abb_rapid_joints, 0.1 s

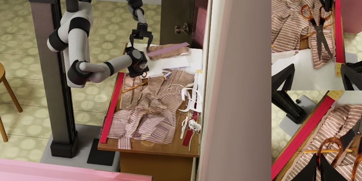R joints -44 67 -56 -135 5 12 -79, 313 -62 99, -40 35 -85, 77 63 -11, 5. L joints -71 86 -93 -122 45 -5 -46, 328 121 129, 1 -79 -61, -99 -10 12, 72. Torso joints 529. Base. Camera 592 -1773 1453, -11 76 -64, 99 15 0
T_ROB_R: MoveAbsJ [-44.2,67.1,-56.2,-135.2,4.8,12.4,-79.2], vmax, fine, tool0;
T_ROB_R: g_MoveTo 5.1;
T_ROB_L: MoveAbsJ [-71.1,85.9,-92.7,-122.1,44.6,-4.9,-45.7], vmax, fine, tool0;
T_ROB_L: g_MoveTo 71.6;
Set_torso [529.3];
Set_base [0.0,0.0,0.0];

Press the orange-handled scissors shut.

T_ROB_R: MoveAbsJ [-45.5,65.8,-57.9,-136.0,4.8,13.7,-78.5], vmax, fine, tool0;
T_ROB_R: g_MoveTo 0.0;
T_ROB_L: MoveAbsJ [-70.6,85.6,-93.4,-123.1,44.6,-4.8,-44.8], vmax, fine, tool0;
T_ROB_L: g_MoveTo 73.0;
